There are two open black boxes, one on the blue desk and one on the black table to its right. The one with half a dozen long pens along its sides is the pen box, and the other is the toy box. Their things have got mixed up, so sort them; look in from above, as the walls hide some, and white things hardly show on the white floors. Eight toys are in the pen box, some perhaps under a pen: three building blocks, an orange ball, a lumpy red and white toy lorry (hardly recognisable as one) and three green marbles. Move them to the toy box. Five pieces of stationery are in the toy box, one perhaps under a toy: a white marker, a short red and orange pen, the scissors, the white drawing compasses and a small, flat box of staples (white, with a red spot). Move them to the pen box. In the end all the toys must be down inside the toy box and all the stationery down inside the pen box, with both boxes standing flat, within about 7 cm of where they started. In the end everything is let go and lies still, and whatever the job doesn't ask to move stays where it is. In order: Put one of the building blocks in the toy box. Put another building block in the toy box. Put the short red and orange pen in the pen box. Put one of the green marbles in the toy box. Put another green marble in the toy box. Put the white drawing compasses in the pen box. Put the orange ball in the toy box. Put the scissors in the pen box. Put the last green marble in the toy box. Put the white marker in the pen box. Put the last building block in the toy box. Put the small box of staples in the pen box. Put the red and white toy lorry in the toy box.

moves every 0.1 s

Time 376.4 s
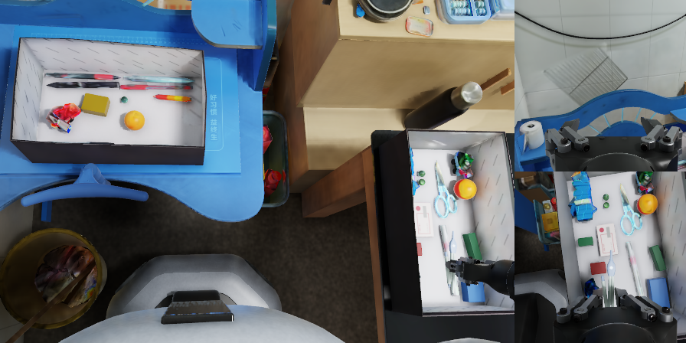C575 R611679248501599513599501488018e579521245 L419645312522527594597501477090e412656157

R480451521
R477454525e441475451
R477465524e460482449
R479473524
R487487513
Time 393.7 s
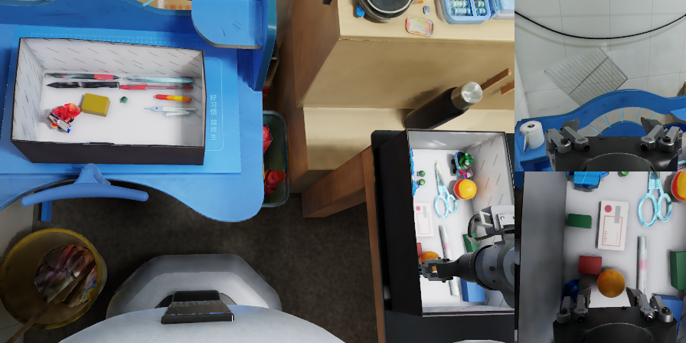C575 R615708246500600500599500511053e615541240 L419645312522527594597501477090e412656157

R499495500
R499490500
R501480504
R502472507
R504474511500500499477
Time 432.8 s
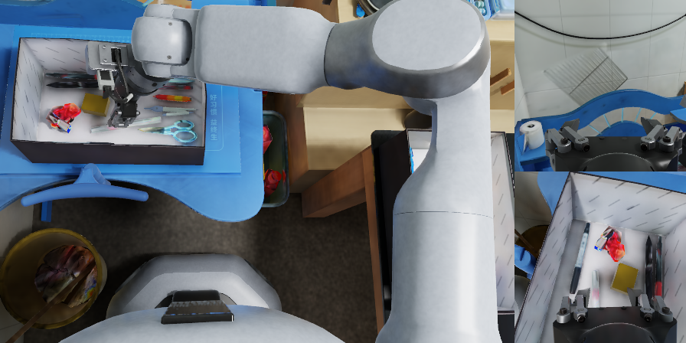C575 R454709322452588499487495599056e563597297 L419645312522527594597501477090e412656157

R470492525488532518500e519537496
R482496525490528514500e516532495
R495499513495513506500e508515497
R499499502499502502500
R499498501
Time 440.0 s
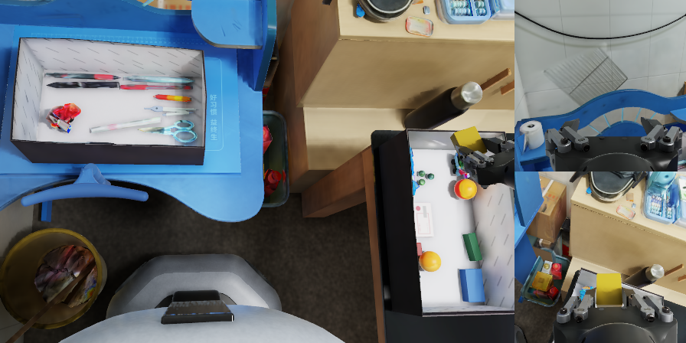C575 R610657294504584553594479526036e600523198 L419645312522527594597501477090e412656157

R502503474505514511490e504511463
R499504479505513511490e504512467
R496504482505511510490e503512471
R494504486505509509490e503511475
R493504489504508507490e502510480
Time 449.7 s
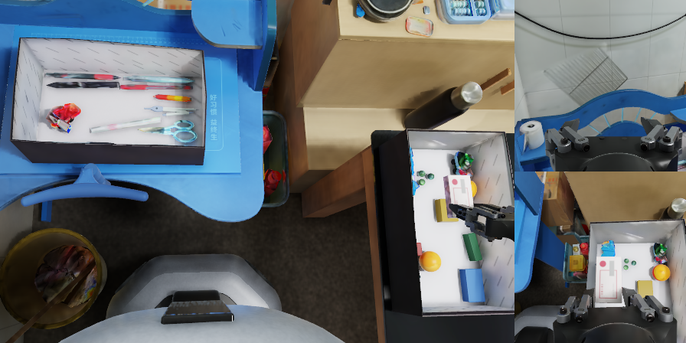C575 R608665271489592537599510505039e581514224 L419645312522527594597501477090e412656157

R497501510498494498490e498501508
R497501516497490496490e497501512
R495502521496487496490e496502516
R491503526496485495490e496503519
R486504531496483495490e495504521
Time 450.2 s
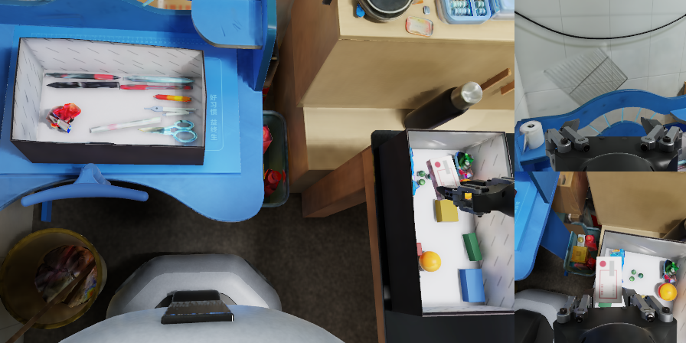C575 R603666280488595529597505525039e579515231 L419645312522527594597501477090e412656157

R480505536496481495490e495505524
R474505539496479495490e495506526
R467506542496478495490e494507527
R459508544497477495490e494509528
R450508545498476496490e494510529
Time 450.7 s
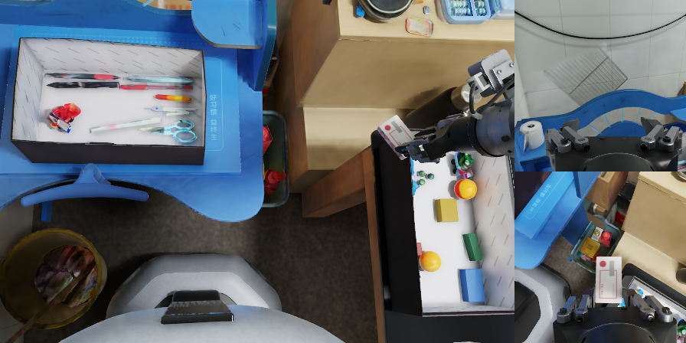C575 R585669300487598517581501559039e576519244 L419645312522527594597501477090e412656157

R441508544499476497490e493512530
R434508542500477498490e493513530
R426508537500478500490e493515530
R420506533501478501490e494516529
R417503529502479502490e494516527
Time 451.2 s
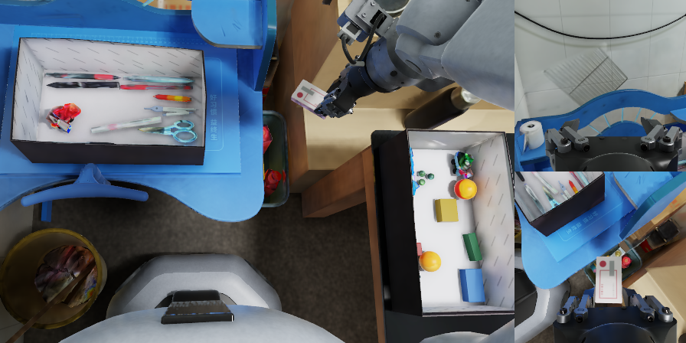C575 R549673317483598510552500585039e573526258 L419645312522527594597501477090e412656157

R414499523502481503490e494517526
R414496518502483504490e494517524
R416494513503484506490e494517523
R422491508503486506490e495516520
R429489504502489506490e495515518
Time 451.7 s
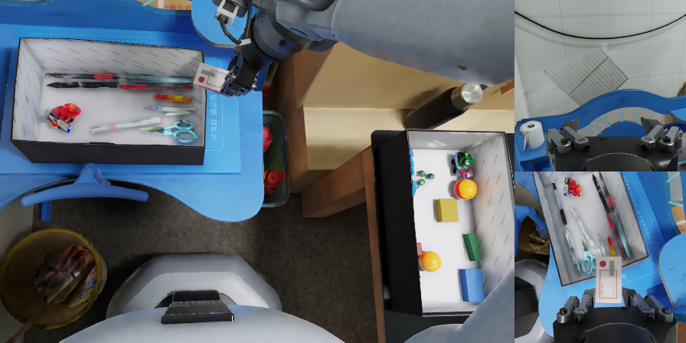C575 R508670322473596507527501596039e570534269 L419645312522527594597501477090e412656157

R435487503502490506490e495514516
R446488501502492505490e496513514
R456489500502494505490e497510510
R469491500502496503490e498508508
R482495501501498502490e499505505
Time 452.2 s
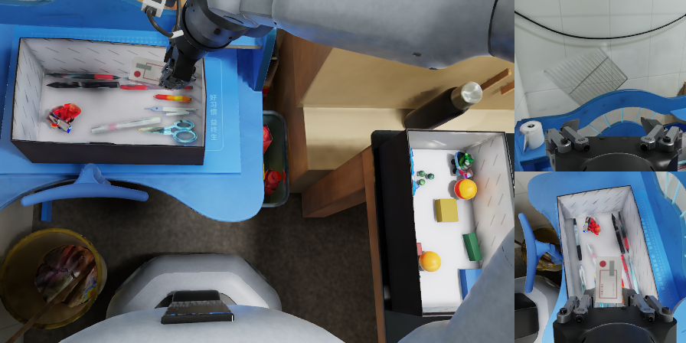C575 R486664321465594506516500599039e569538274 L419645312522527594597501477090e412656157

R492498502e499503503
R498500502
hold
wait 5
R498506502e498505505
R492520508500499499490e496518516
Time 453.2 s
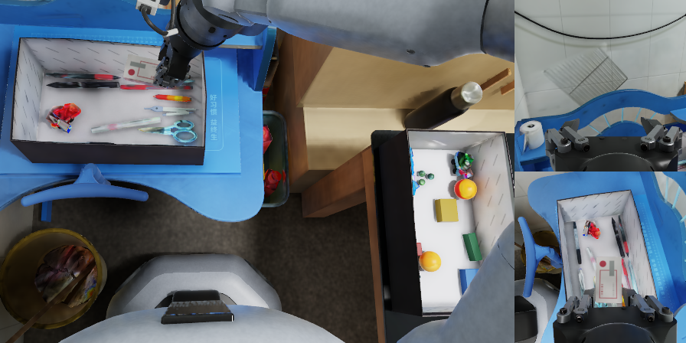C575 R484666323465593506515499599039e568542277 L419645312522527594597501477090e412656157

R484539513500498499490e493537530
R477555516500498500490e492555539
R474567515e491569540
R472574511e490578535
R473575506e489579527
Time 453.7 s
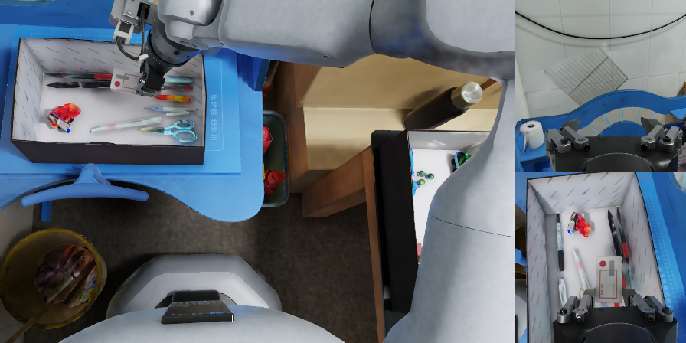C575 R472697329465594506512498599039e563571293 L419645312522527594597501477090e412656157

R477568502499502501490e490573518
R483554500499503501490e493559510
R490534498499503501490e496537504
R496513500e499515501
R499502501
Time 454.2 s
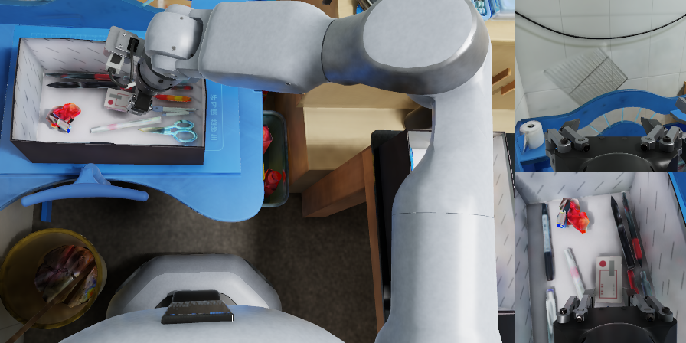C575 R466717329464593506515500599039e560593298 L419645312522527594597501477090e412656157

hold
hold
hold
R501503501
R501506501
R501507500
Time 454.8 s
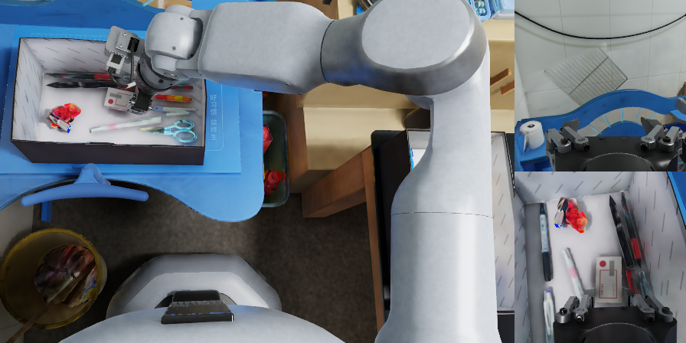C575 R466718329464593506515499599039e560594298 L419645312522527594597501477090e412656157

R501505499
R501503500500500500516
R500501501500500500516
R500501500500500500514
R500501499500499500505
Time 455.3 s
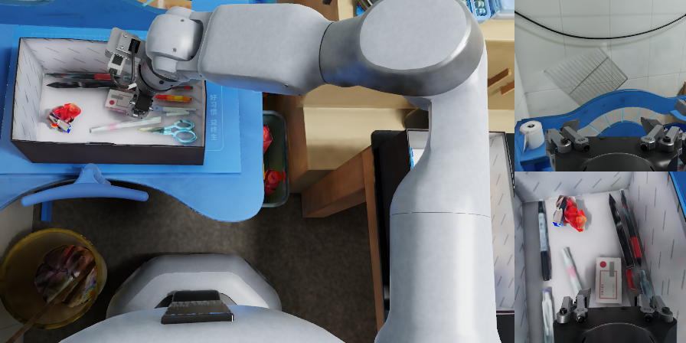C575 R466719330464593506515499599054e560594298 L419645312522527594597501477090e412656157

hold
hold
hold
R500493500
R499487500
R496478496500500500514
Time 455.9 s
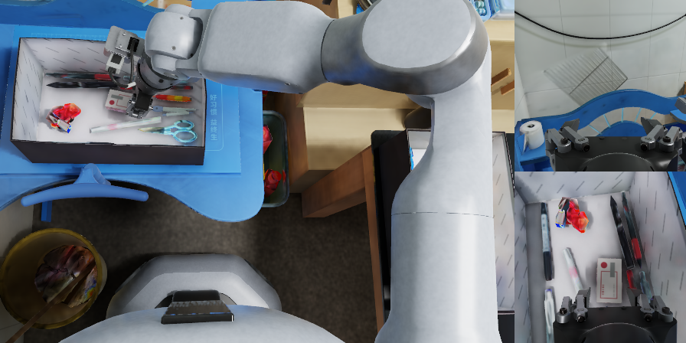C575 R466716329465593506515499599057e560592298 L419645312522527594597501477090e412656157

R492473493500500500514
R493482495500500500510
R497493498e497491499
Re497495500
hold
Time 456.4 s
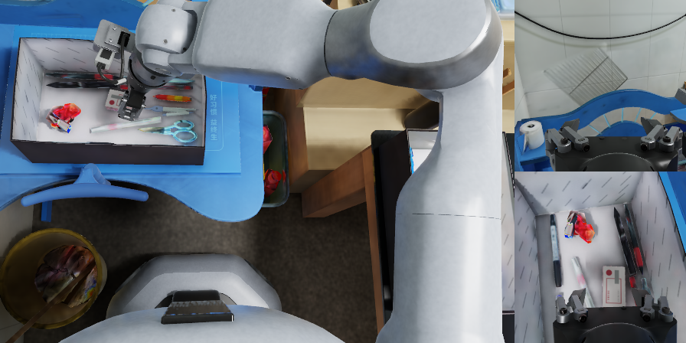C575 R464710327464593506515500599068e560589297 L419645312522527594597501477090e412656157

hold
R489498497499502503500e501506501
R462496490497508509500e501522502
R438492483493516516500e501541501
R432488480489519518500e501551499
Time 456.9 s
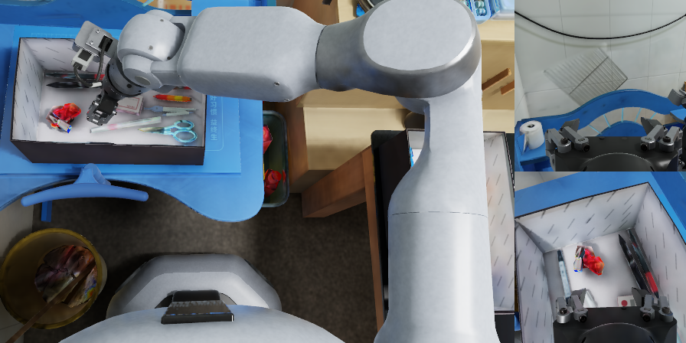C575 R447708323452587507530509595068e560598298 L419645312522527594597501477090e412656157

R444487484488519515500e501548497
R467491492491514510500e501534496
R487496497496505504500e501515498
R498499501
R500500502
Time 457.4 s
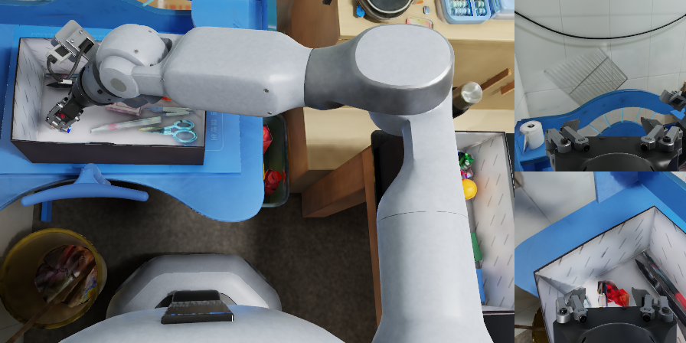C575 R435705320443582506542522588068e560610297 L419645312522527594597501477090e412656157

hold
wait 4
R500506500
R500512500
R500515499e490491502
R501516498e488486503
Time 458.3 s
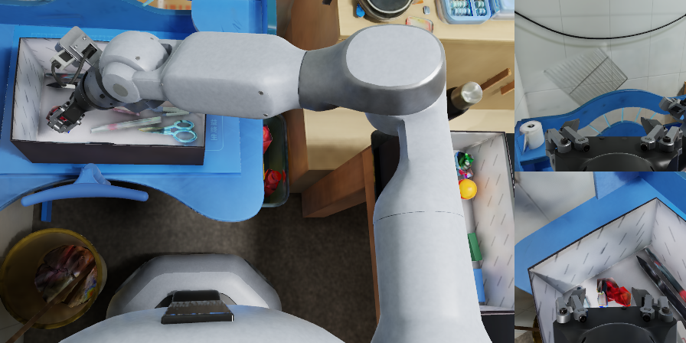C575 R435709319443582506542523588068e558610297 L419645312522527594597501477090e412656157

R503515501
R502515501
R500515500
R500513499e492497501
R501508500e493492501
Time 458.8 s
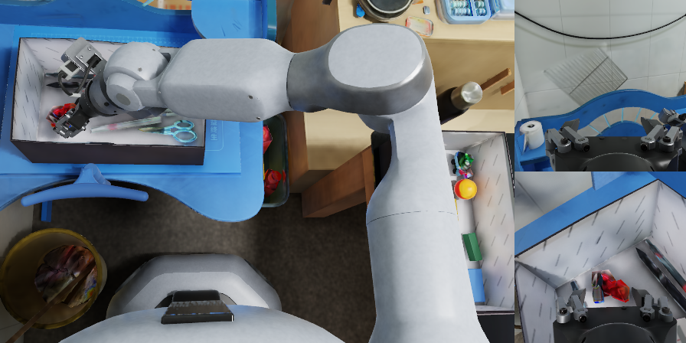C575 R435716319443582506542523588068e555610297 L419645312522527594597501477090e412656157

R502504501
R501501502501501500460
R500500501500500500460
R500500499500500500460
R500500500500500500460
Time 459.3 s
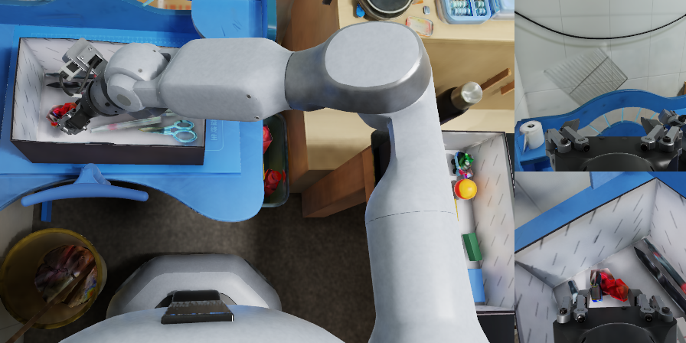C575 R435717319443582506542522588053e554608297 L419645312522527594597501477090e412656157

R500500500500500500460
R500500499500500500460
R500493499
R500485499
R501468501
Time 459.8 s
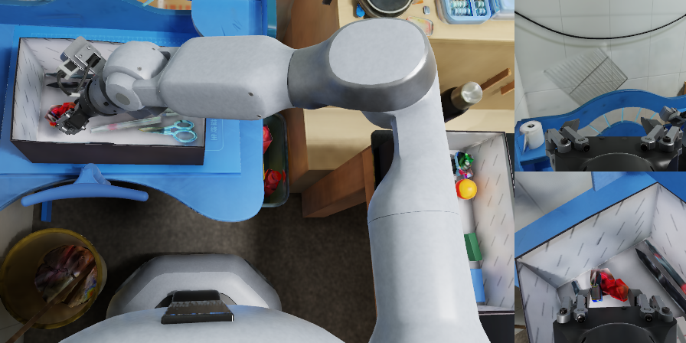C575 R436713319444582506542523588053e556605297 L419645312522527594597501477090e412656157

R501455501
R502444500e513461501
R504440498e514458499
R510439498
R514441496
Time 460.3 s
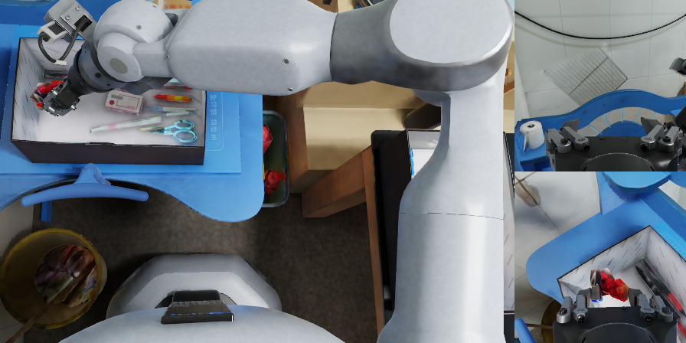C575 R439685318444582506543523587053e563588297 L419645312522527594597501477090e412656157

R518453495
R519464494e519464490
R513483495e509475493
R505494499
R501501498
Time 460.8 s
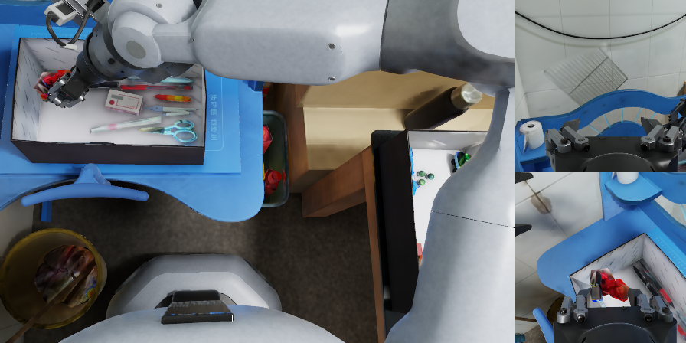C575 R445674317443582507542522588053e570577294 L419645312522527594597501477090e412656157

hold
hold
R502500502e501498499
R508500509502500500490e504494498
R518499521505501500490e508487495
R528498531507501500490e512481492
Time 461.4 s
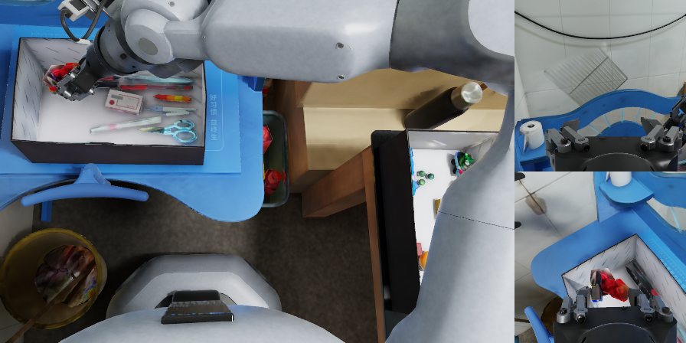C575 R449673322443581510542519589053e572573293 L419645312522527594597501477090e412656157

R538496537508501499490e515476489
R549494542509500499490e518471485
R559489545511499499490e521467481
R570486545511499498490e523466477
R577482540511498497490e525465473
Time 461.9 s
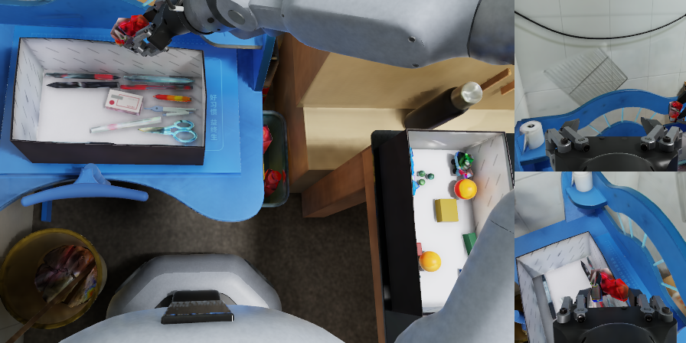C575 R477668343443579522540503592053e582558283 L419645312522527594597501477090e412656157

R585479534510497497490e526465468
R593477523509496497490e527466464
R600476512507495496490e528468460
R602477497505494495490e528471457
R603479484503493495490e528475455
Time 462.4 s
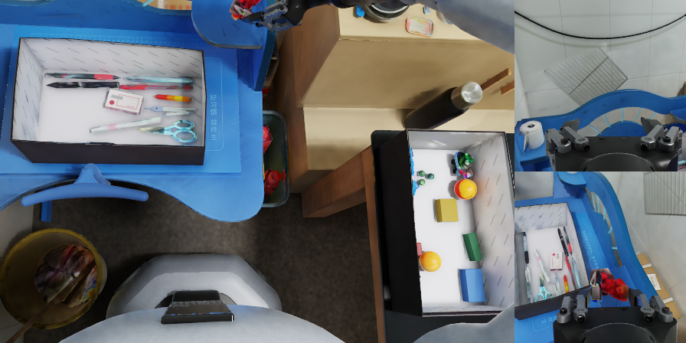C575 R524656349444579526528489595053e596542264 L419645312522527594597501477090e412656157

R601483469500492495490e527480453
R598488456498492496490e526485453
R592492444496492496490e526489453
R585497433493492497490e524494454
R574500428492492499490e522498457
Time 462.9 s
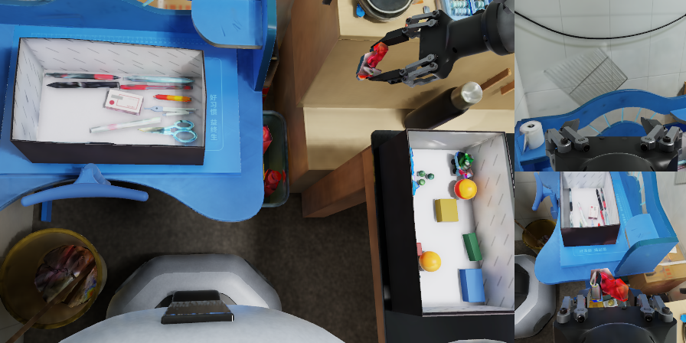C575 R571651321446584510510495599053e610536241 L419645312522527594597501477090e412656157

R565504425491492499490e521501460
R555506424491492500490e519504463
R546507427491492501490e516506467
R538507433491492501490e514507472
R529507442493493502490e512507477
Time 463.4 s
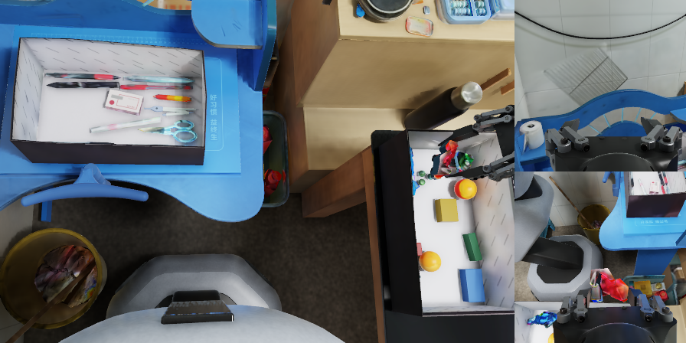C575 R597655284446583487494511599053e618538225 L419645312522527594597501477090e412656157

R521506453494494502490e509506482
R515505465495496501490e507505487
R508502481498498501490e504503492
R503501493e502501497
hold
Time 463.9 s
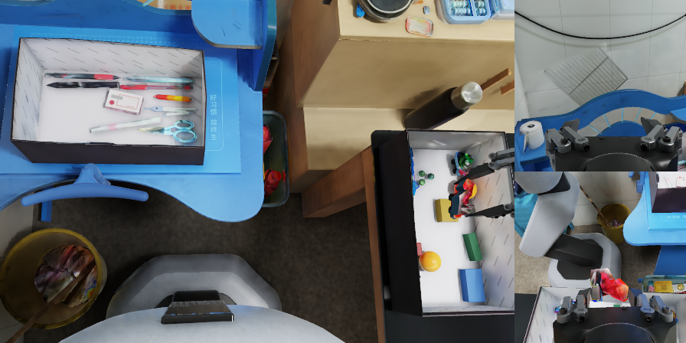C575 R602656272445581480489517598053e622541220 L419645312522527594597501477090e412656157

hold
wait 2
R503510501499499500490e505507505
R509535504499497500490e519527513
R516566505e533551517
R521586501e538569513
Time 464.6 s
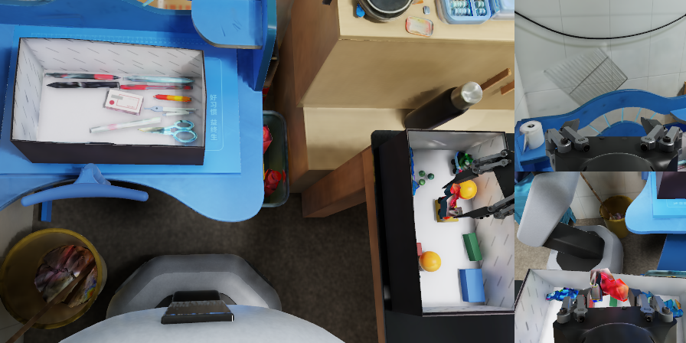C575 R607675272446581477485517597053e629553224 L419645312522527594597501477090e412656157

R523591493e535575503
R521579487500504500490e526566494
R514551489501504500490e514541491
R508521496e505516496
R503503502
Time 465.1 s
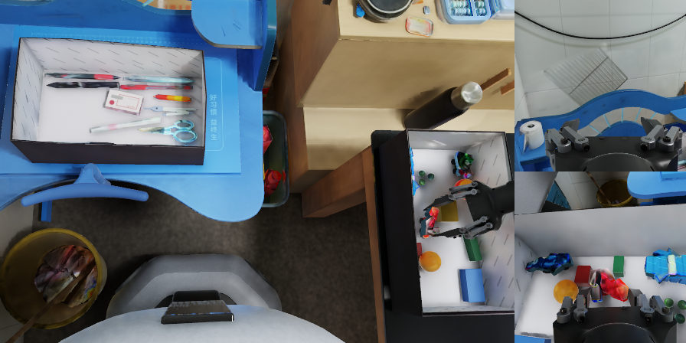C575 R614703267445581479488517598053e639577223 L419645312522527594597501477090e412656157

R502500503
R501500502
hold
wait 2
R501504500
R501507500
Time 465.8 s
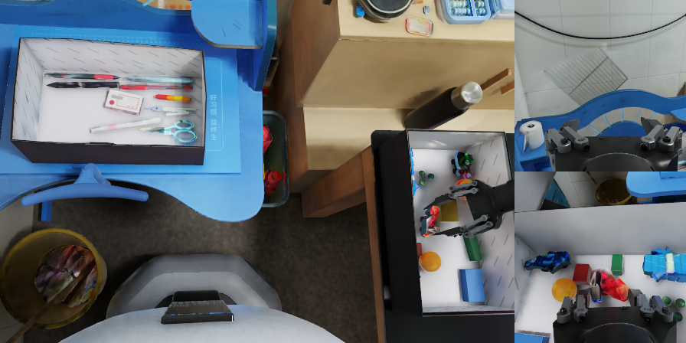C575 R614704268446581479488517598053e640578223 L419645312522527594597501477090e412656157

R500507500
R500504501
R500502501500500500516
R500501500500500500516
R500500499499501500514
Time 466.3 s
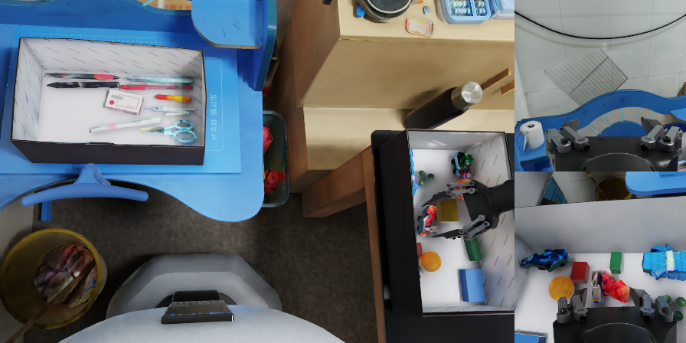C575 R614705268446581479488517598066e640580223 L419645312522527594597501477090e412656157

hold
hold
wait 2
R500494500
R500487500
R500472501502499499500
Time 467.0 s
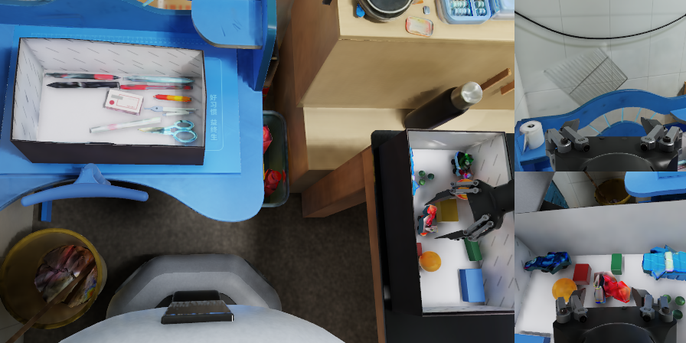C575 R615701268445581480489517598068e639575223 L419645312522527594597501477090e412656157

R499461500503499497500
R500452499503499496500
R498449498503499496500e481453483
R499448499504500496522e481458475
R497447499505500496522
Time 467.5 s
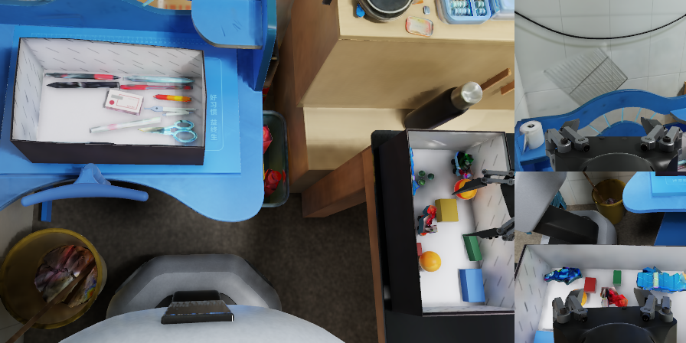C575 R615677269451586485490511599080e630552218 L419645312522527594597501477090e412656157

R499456499504499496515
R498465499502499498500e487480479
R498482498e496494485
R499494501
hold
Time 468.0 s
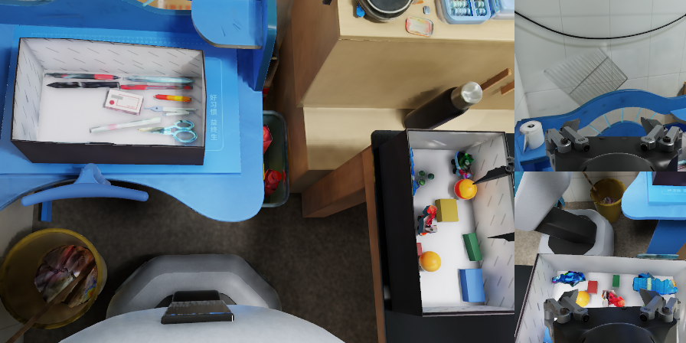C575 R615665269454588487489509599089e625544212 L419645312522527594597501477090e412656157

hold
hold
hold
hold
hold
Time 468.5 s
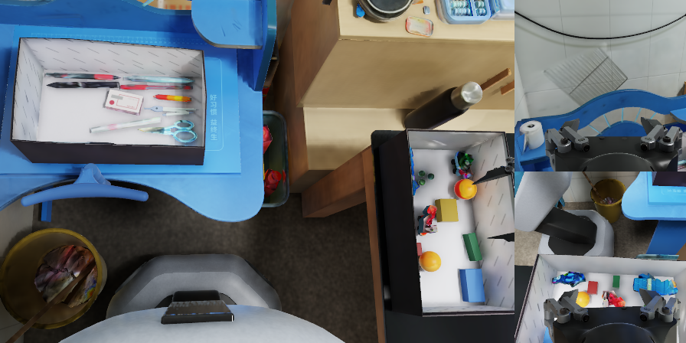C575 R615665268454588487489509599089e625544212 L419645312522527594597501477090e412656157

hold
hold
hold
hold
hold
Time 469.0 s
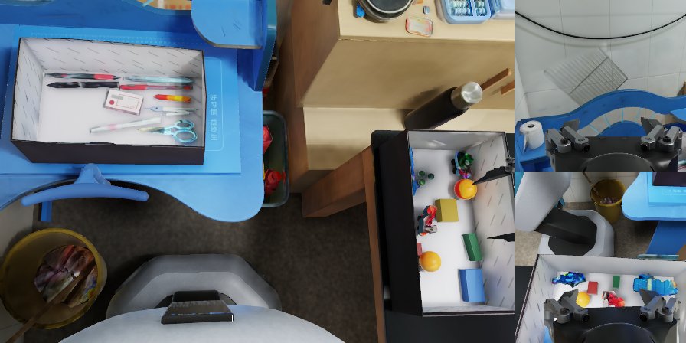C575 R615665268454588487489509599089e625544212 L419645312522527594597501477090e412656157

done
